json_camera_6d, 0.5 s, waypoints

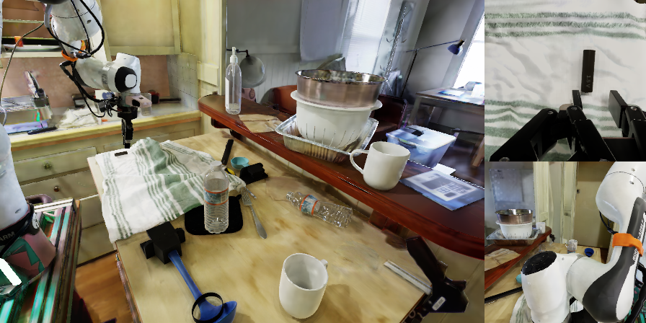R -479 -73 1033, -19 91 37, -50 -41 76, 35. Camera 489, 4 -88 -46
{"arm": {"position": [-0.479, -0.073, 1.033], "rotation": [-0.844, 0.038, -0.535, -0.502, -0.411, 0.761], "gripper": 0.035}}

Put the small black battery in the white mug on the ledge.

{"arm": {"position": [-0.485, -0.039, 1.040], "rotation": [-0.847, 0.039, -0.529, -0.496, -0.417, 0.762], "gripper": 0.035}}
